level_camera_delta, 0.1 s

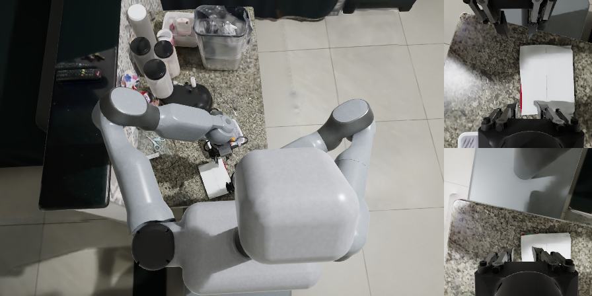R 44 1269 248, -8 99 13, -95 -4 -31, 34. L -9 1275 354, 5 99 -13, -94 0 -33, 35. Camera 1352, -1 95 31, 100 1 0

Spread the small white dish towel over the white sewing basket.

R490503499501498499499 L500500500500500500499
